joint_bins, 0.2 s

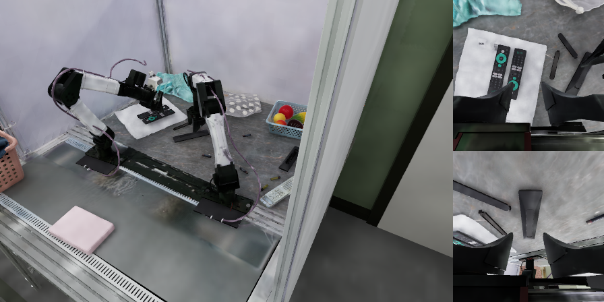R joints 43 135 122 -76 -1 85, 319 28 59, 0 1 -100, -68 -73 -1, 69. L joints -11 68 36 -7 2 2, 322 241 105, 76 -19 -62, -24 -97 0, 70. Camera -712 -644 902, 70 33 -64, 43 -90 0

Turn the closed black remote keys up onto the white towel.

127 127 120 136 128 127 202 128 128 128 128 128 128 200
